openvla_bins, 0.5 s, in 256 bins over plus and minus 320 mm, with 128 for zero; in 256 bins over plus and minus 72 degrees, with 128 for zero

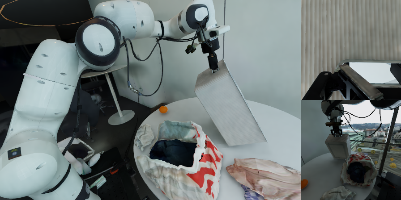R 333 -136 623, 36 88 32, 38 -45 81, 70. Camera 557, -20 -90 -40

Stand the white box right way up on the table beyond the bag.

128 128 128 128 128 128 254
